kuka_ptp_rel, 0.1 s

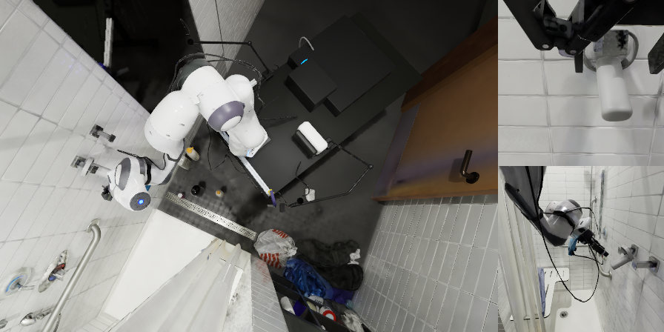R joints 1 0 -9 -131 -72 138 111, 578 -179 744, 35 -68 -65, -90 -44 -2, 66. Camera 199 300 1770, -11 -13 -98, -77 64 0

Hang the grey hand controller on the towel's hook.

PTP_REL {A1 -0.05, A2 -0.03, A3 0.00, A4 -0.06, A5 -0.21, A6 0.06, A7 0.18}
GRIP(65.7)
